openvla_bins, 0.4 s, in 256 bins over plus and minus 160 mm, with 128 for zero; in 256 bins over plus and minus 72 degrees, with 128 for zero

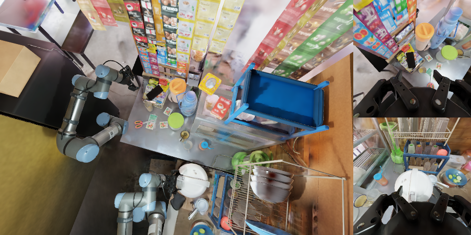R 33 447 1096, 71 30 63, -15 95 -29, 88. L -303 -255 1184, 42 4 91, 44 86 -24, 88. Camera 1496, 0 -28 -96

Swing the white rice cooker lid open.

135 136 178 128 133 133 209 128 128 128 128 128 128 255
